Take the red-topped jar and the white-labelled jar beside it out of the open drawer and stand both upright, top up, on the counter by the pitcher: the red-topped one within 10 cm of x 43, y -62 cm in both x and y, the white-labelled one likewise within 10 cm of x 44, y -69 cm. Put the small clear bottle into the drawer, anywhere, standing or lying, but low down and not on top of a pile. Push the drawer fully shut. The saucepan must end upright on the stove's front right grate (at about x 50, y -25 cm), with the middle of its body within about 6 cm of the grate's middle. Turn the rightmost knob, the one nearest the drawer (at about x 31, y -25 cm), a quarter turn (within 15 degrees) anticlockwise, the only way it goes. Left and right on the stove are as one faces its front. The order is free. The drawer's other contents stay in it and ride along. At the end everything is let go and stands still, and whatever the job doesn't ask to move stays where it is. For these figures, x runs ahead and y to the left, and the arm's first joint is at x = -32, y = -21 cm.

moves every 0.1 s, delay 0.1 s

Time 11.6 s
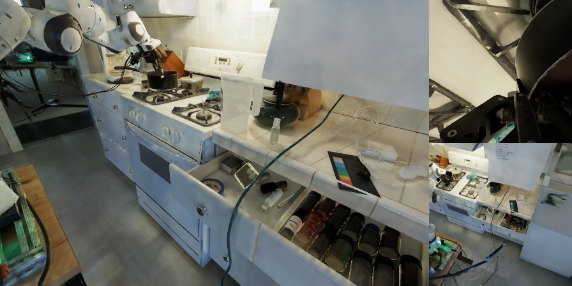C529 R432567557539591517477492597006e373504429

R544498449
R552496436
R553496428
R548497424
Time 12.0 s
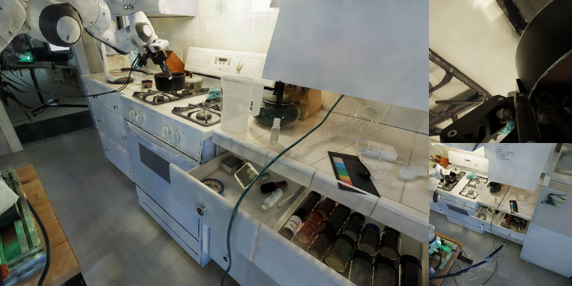C529 R447567546540590516478493597006e378497423

R543498424
R538499426501498502494
R536499428502498503494
R535499430503497503494
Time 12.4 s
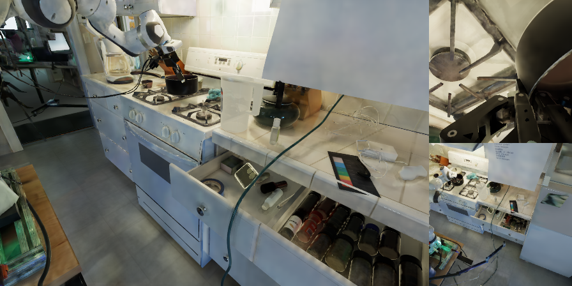C529 R466566526542590514479495598006e385487411

R535498431503497503494
R536498432503498503494e502471462
R536497434503498503494e502475465
R536497437503498502494
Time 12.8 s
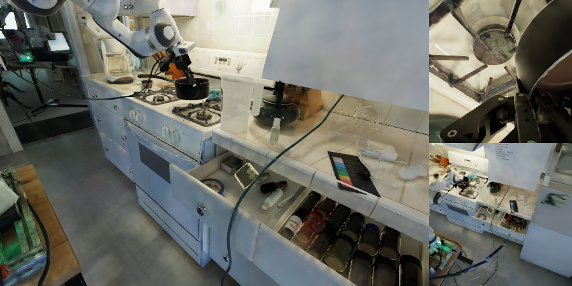C529 R482566505541590514478495597006e389481401

R535496441504498502494
R529500449504499501494
R524503457504499501494
R511512472504499501494
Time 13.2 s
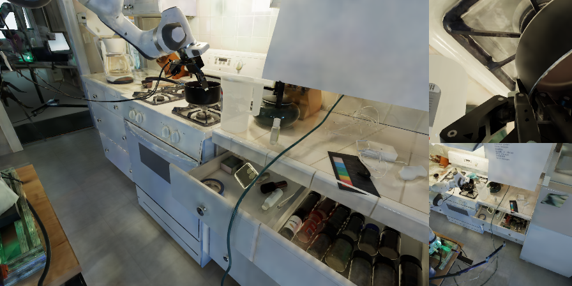C529 R497566488540590513478495597006e392478395

R501519485504498502494
R494521495504498502494
R492521501504498502494
R493519504505499501494
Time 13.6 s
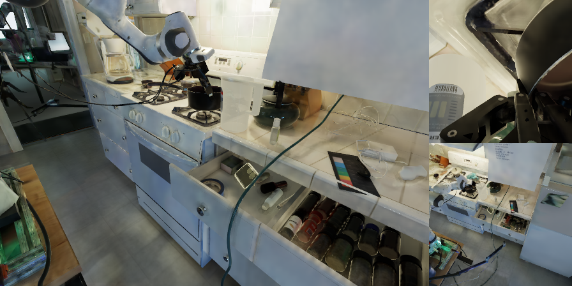C529 R500571481540591513477496597006e393478392

R495517504505499501494
R496512503505500500494
R497507502504500500494
R496506501504500500494
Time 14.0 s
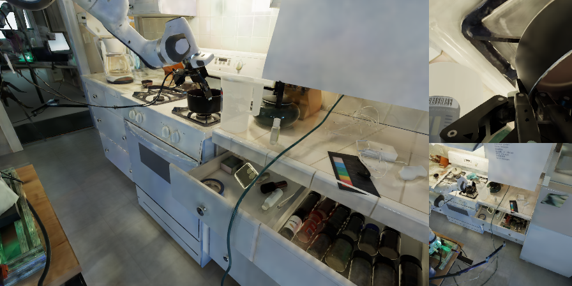C529 R499574482539591514477495597006e394479393

R495505501503500501494
R495505501503500501494
R495505501503500501494
R495505501503500501494
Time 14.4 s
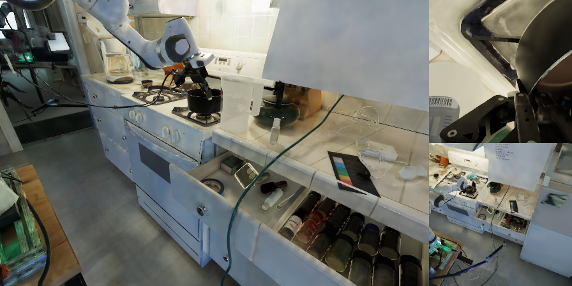C529 R499574482540591515476494597006e394479393

R496504499
R497503498
R497501498
R497501498
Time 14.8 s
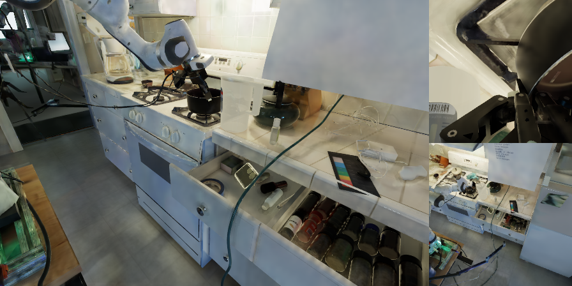C529 R499576483539590517477491597006e394479392

R497500498
R497500498
R498500498
R498500499
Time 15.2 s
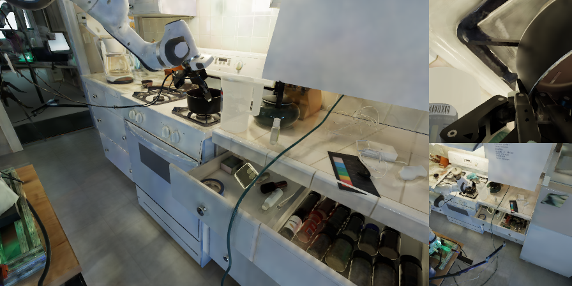C529 R499576482539590518477491597006e394479392

hold
hold
hold
R500499500500500500534
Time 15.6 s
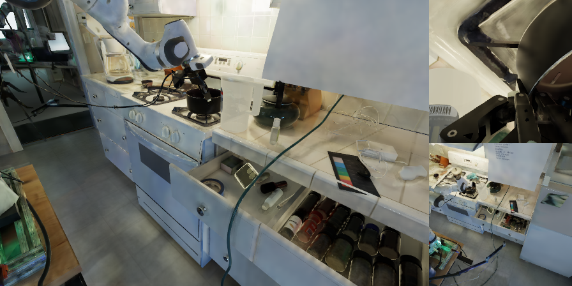C529 R498576482539590517477491597006e394479392

R500499500500500500534
R500500500500500500531
R500502499499500500521
R500504498499500500512
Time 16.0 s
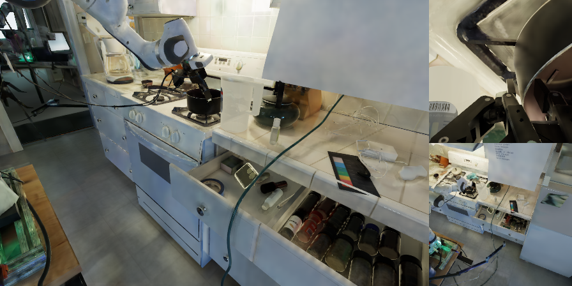C529 R498575482539590518476491597033e394479392

R501504499
R501503499
R502502499
R502502500
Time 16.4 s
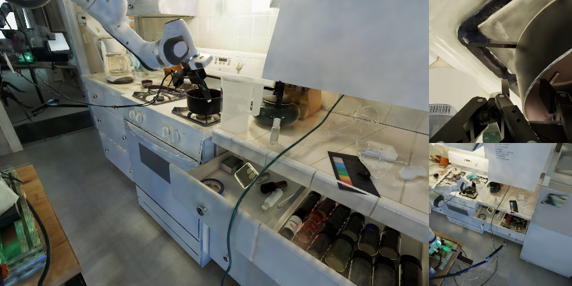C529 R498575482539590518476491597040e394478392

R502501500
R502501500
R502501500
R502501500
R498491498
R493481496
R486465490
R479451484
R476450469499497500515
R474454457499495501515
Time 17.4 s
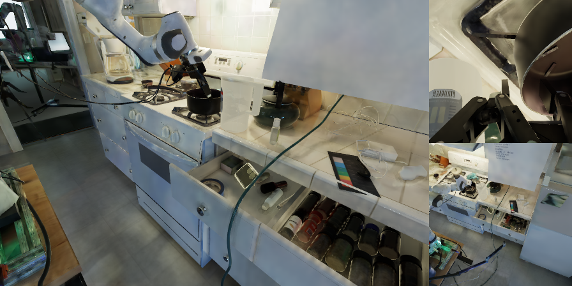C529 R497567481541590518476492597042e391475389

R477466437499492501511
R480475423499490500500
R490480416499488499500
R498482415500486497500
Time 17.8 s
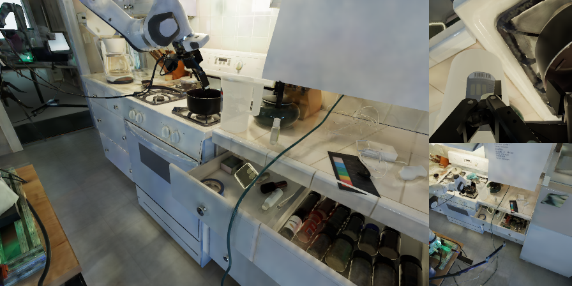C529 R495557464539590519468494595055e383465380

R516483421501485496500
R532485428501485495500
R551487440501485495500
R566490451501486495500
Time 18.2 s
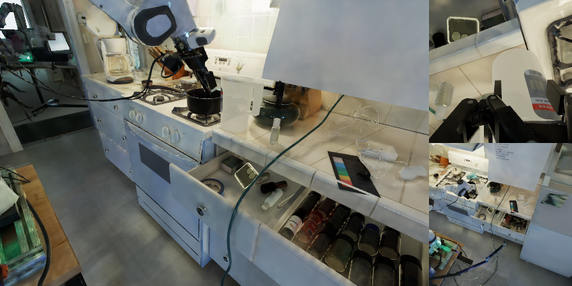C529 R501553438538590523455497589055e379461371

R579492463502487496500
R588495473503487497500
R588498480503488499500
R587499483504488499500
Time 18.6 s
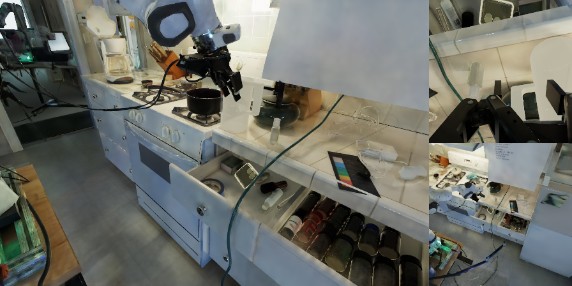C529 R520551422540588525444502583055e387465366

R577499488504490499500
R569498491505491499500e553553498
R555497496505493499500
R544496499504495500500
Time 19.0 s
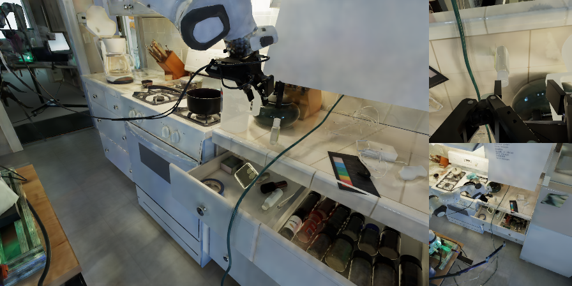C529 R539552414538588529436502577055e401476364

R530496503503497500500
R520496506503498500500
R513496508
R508497508
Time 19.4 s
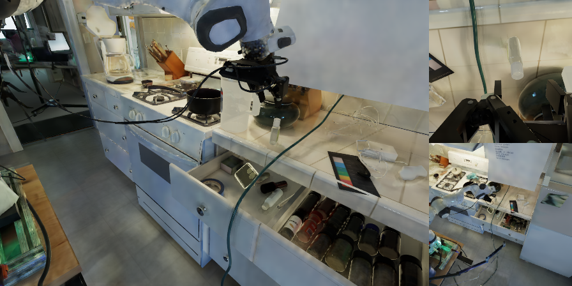C529 R547552413537587531434502575055e407483363

R506497508
R505498507
R505498505
R504499503
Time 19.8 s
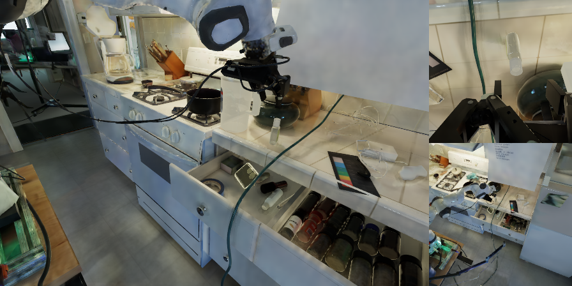C529 R548551414537587532434501575055e408485364

R502500500
hold
hold
hold
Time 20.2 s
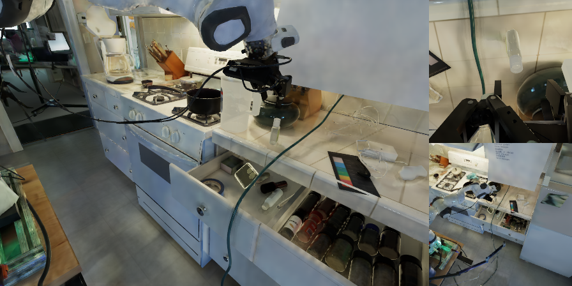C529 R549551415537587533434500575055e409486364

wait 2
R503510505
R508520510
R515534517
R522544521
R526545521
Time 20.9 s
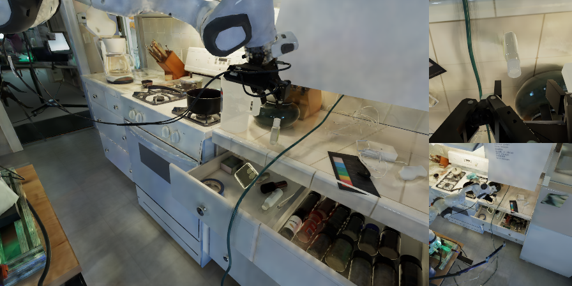C529 R549556418536587533433499574055e411489366

R528542519
R527534514499502497500
R525527510499502497500
R522521506499503497500
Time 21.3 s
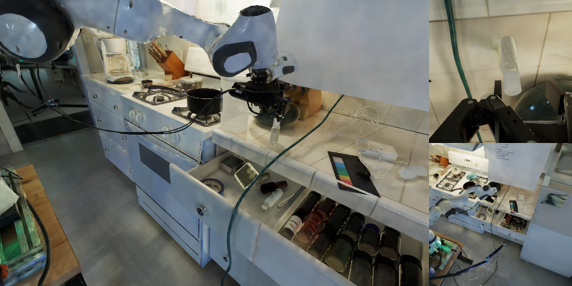C529 R554569424534587534432498573055e417501370

R520518504499503498500
R515512501499503498500
R512507499499503499500
R508503497499503499460
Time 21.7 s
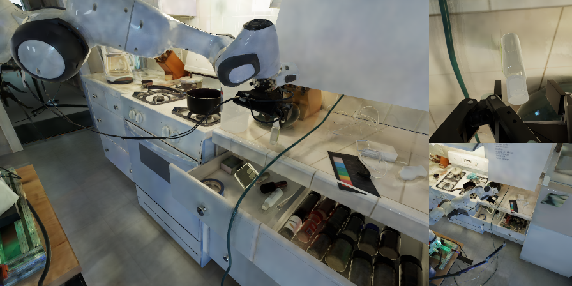C529 R557574427535587535432499573055e419509372

R506500495499503499460
R505500495498503499460
R504500495498503500460
R503501496499503500469
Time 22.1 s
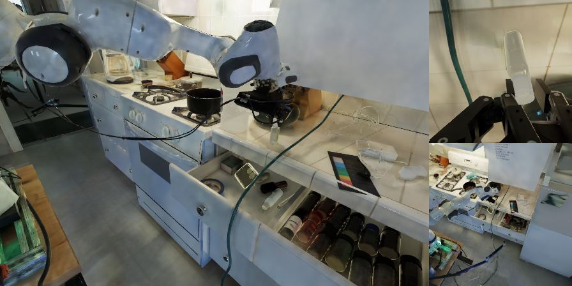C529 R559574426536587534432500573027e420511373

R502501498500502500477
R501501499500501500477
R501501500500500500477
hold
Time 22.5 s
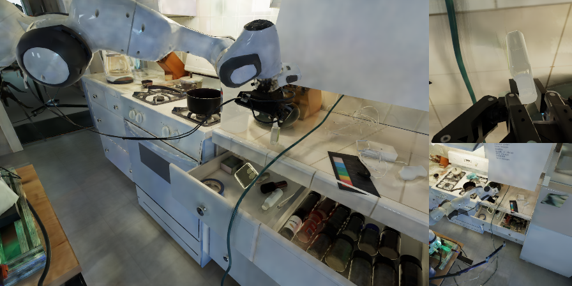C529 R559574426537587533434500575023e420511373

hold
hold
R499501501
R499493501
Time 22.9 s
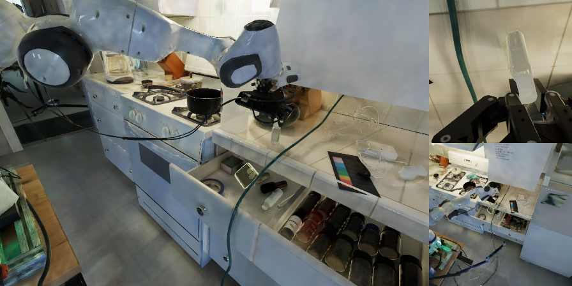C529 R560574425537587533434500575023e420512373

R499485501
R499476501
R499468501
R499472501
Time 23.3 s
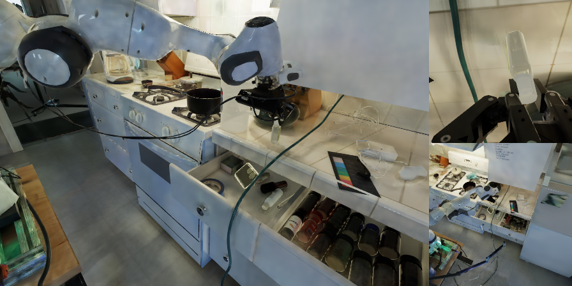C529 R560572425537587533433500575023e420512373

R498479501
R497487501
R496491501
R496492501
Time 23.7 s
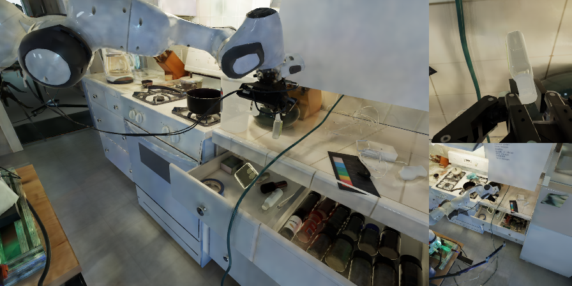C529 R560568425537587533433500575023e420512373

R496492501
R496492501
R496493500
R496496500
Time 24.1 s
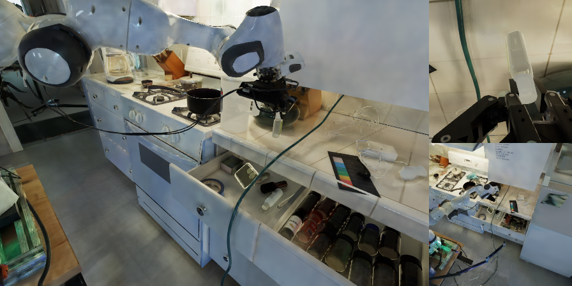C529 R560566426538587533433500575023e420511374

R497500499
R497502499
R498503499
R499502498
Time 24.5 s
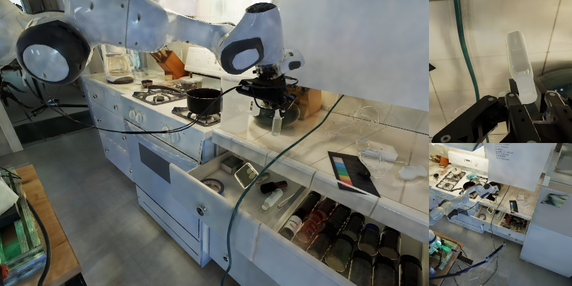C529 R559565426537587533433500574023e420510373

R500501498
R501500498
R502499499
R502499500
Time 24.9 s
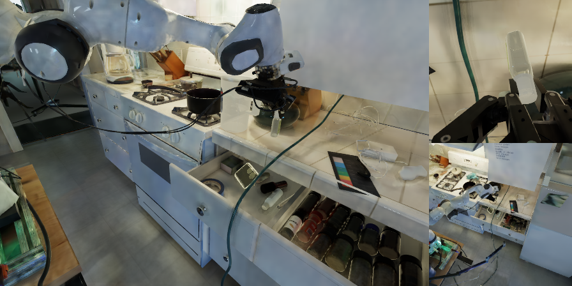C529 R559566426536587533433500574023e420509373

hold
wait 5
R496500494500505499490
R490500487500511499490
R477500473500521500490
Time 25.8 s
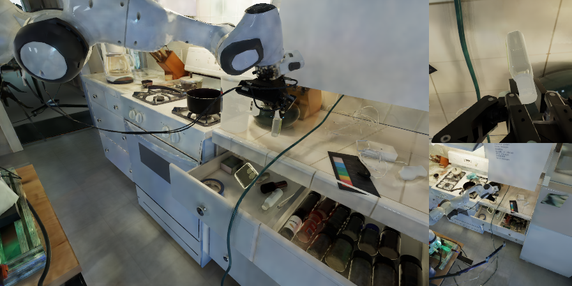C529 R559566425538586533435500576023e419507373

R464500458499528501490
R451500444498536502490
R436506435497540505490
R423523432497543508490
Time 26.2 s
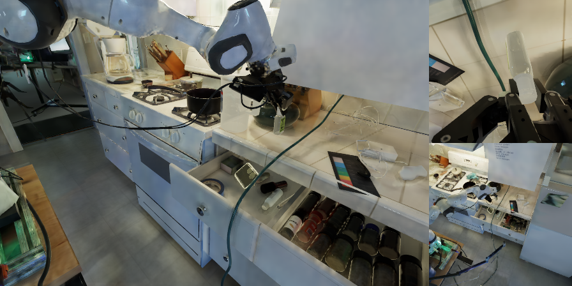C529 R559559417551583524458500591023e412493371

R415539433498544509490
R418555439499542508490
R429555446500540505490
R449553461500534501490
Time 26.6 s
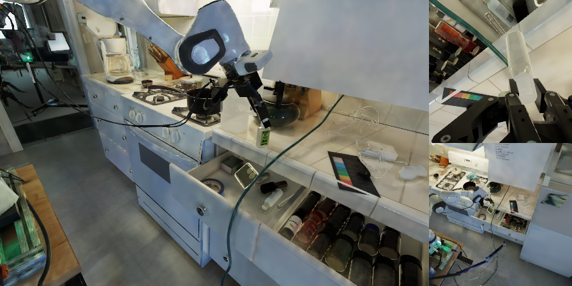C529 R541567398550587499500501600023e400477374

R465552473500528499490
R479557485500522498490
R491563493500518498490
R500567497499514497490
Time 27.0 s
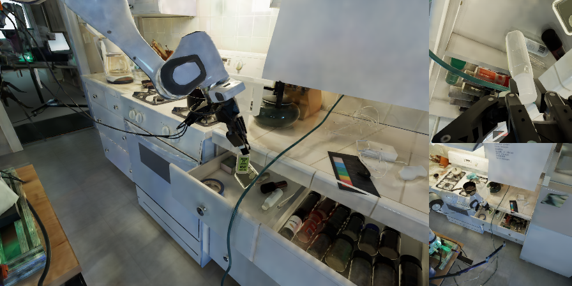C529 R527585389545588486530500595023e397476380

R507568499498513497490
R510561500498510497490
R513553501498509496490
R517538502498506496490
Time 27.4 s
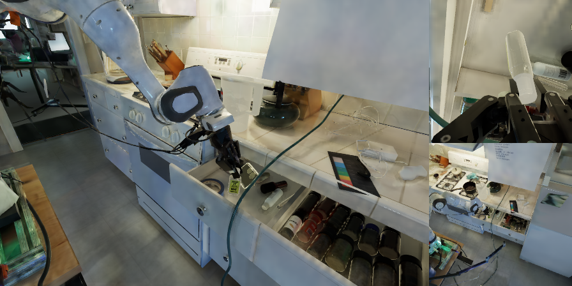C529 R523606387542589480543500590023e402484387

R519528504498505496490
R520520505498503496490
R520516506498501496490
R520515507498500496490
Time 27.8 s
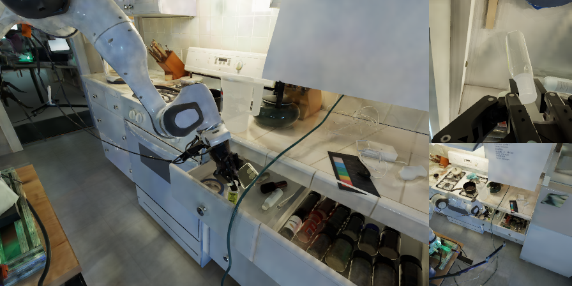C529 R522616386541588477548501588023e405491391

R519515507499499497490
R518510507499499497490
R518505507499499497490
R518501507499499497490
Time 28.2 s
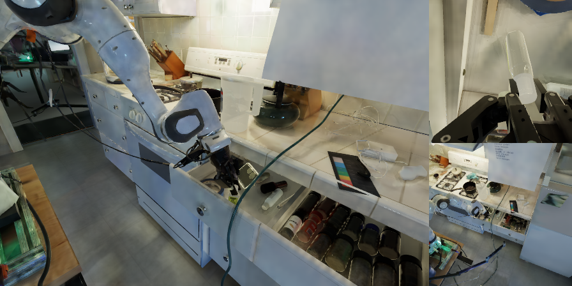C529 R523620386541588477548501588023e406494392

R517499507499500497490
R516499506499500497490
R516500506499500497490
R514500506499499497490
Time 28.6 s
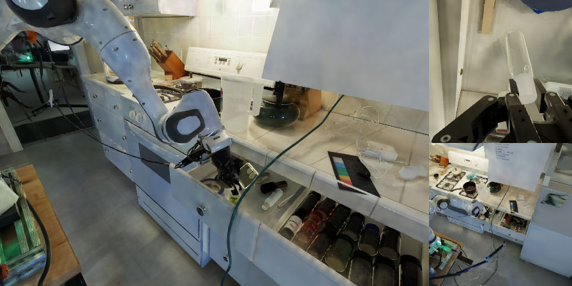C529 R524620386542588477548500588023e407495392

R511500505
R507500503
R503499501
hold
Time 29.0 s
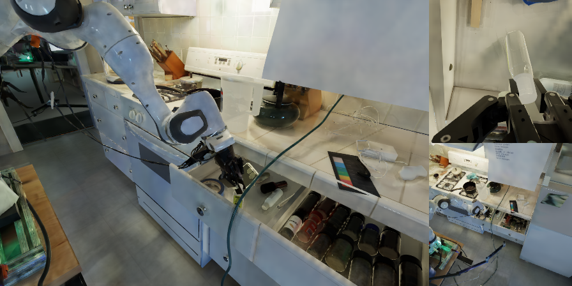C529 R527621388544587476547500588023e407498394

R498499499
R498499499
R498499499
R498499499
R498499499
R497500499
R497500500
R497500500
R497500499500500501522
R497500500500500501522
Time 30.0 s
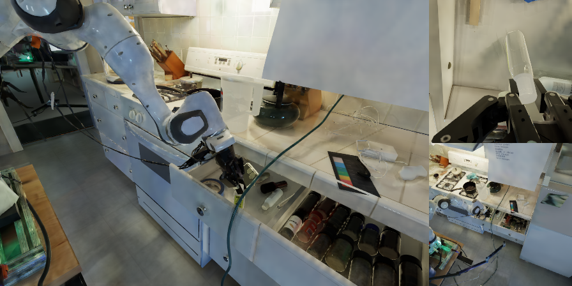C529 R528621388544587476547500588023e408498394

R498499500500500501522
R498499500500500501513
R498499500
R498499500
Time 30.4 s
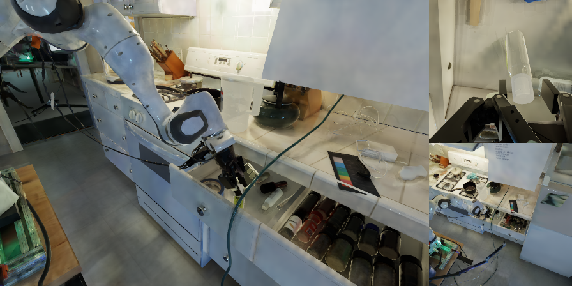C529 R528621388544587476547500588045e408498394

R498499500
R498499500
R498499500
R498499500
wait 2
R494492503
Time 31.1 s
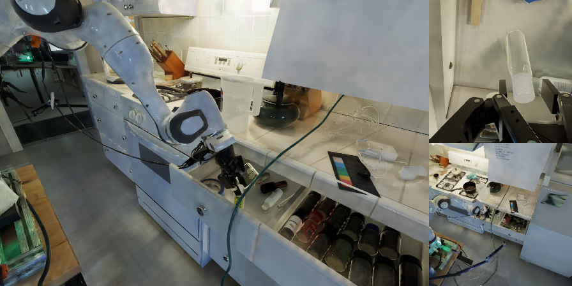C529 R527620387544587476548500588045e407497394

R490484505
R486478504501501503500
R482475502503503505500
R478482491508507513500
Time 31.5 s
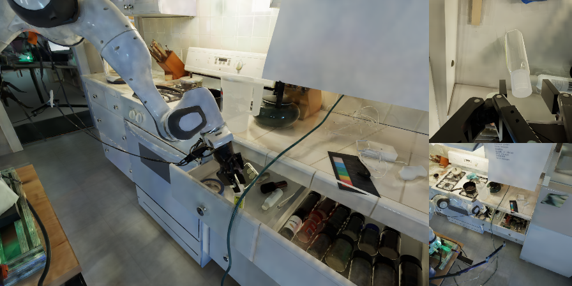C529 R526617388543587477548500588045e406494393

R477490481514511520500
R478496471518514525460
R483498465520516527460
R488500466518515523460
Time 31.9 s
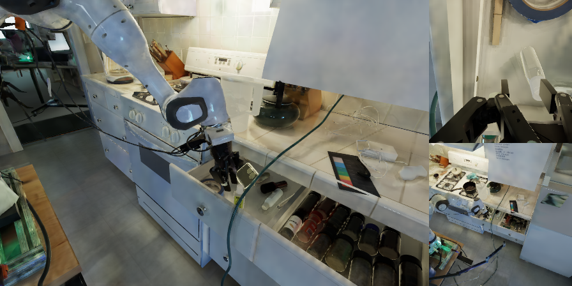C529 R517614383522596485558500581036e406487383

R491503472516512519469
R491508478510508513479
R490511482506505508490
R487511481503504504500
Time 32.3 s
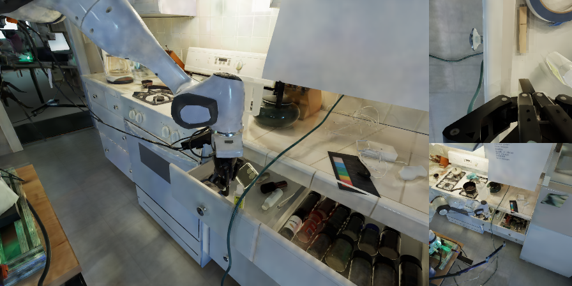C529 R512613374502600498566500575000e408485371

R484510479501503502500
R476509472
R469506464
R462506456
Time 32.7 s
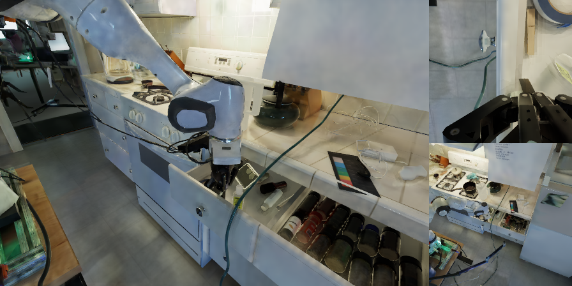C529 R509614370500600500567500574000e408484368

R456506449
R458506451
R462506456
R470506464
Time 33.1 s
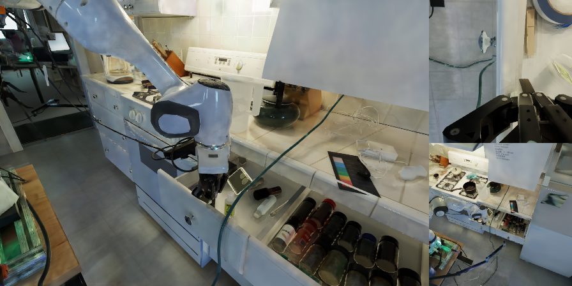C529 R500614361499600501567500574000e404480365

R477506471
R481506475
R484506476
R485506476
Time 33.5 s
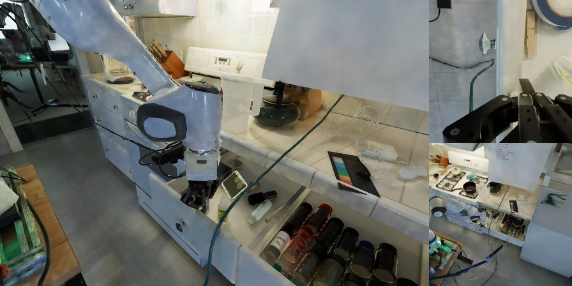C529 R495614357499600501567500574000e402477363

R484506474
R484506474
R484506473
R486506476
